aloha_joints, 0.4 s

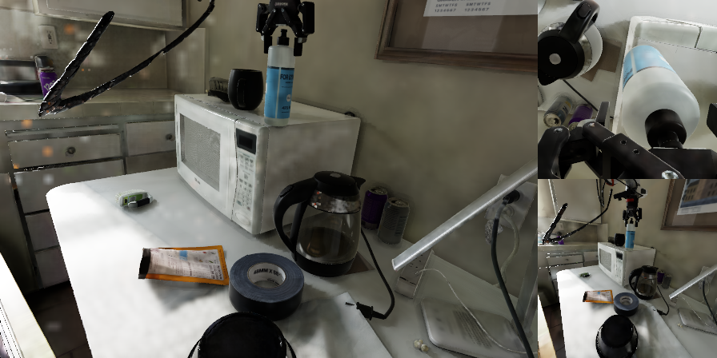R joints -5 12 4 -81 -1 99 0, 650 -18 472, 8 0 -100, 3 100 0, 88. Camera 68 -510 473, 70 60 -38, 67 -73 8
[-0.086, 0.215, 0.072, -1.416, -0.025, 1.722, 0.001, 1.00]

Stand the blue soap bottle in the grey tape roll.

[-0.085, 0.222, 0.072, -1.407, -0.027, 1.715, 0.000, 1.00]
